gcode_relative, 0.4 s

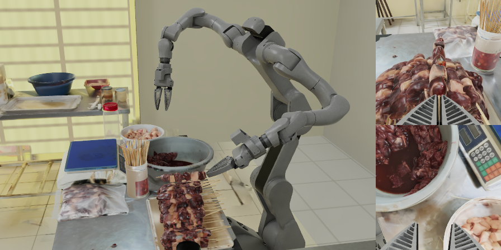R 425 -245 272, 15 22 -96, 81 -59 -1, 42. L 420 423 195, 79 -27 -55, -32 -95 0, 2. Camera 968 1692 905, -32 -88 -34, -94 34 0

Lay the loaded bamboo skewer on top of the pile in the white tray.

T1 G91 G1 X0.0 Y0.0 Z0.0 A0.0 B0.0 C0.0 S42.5
T2 G91 G1 X1.9 Y8.2 Z-2.4 A0.2 B-0.1 C4.2 S0.0
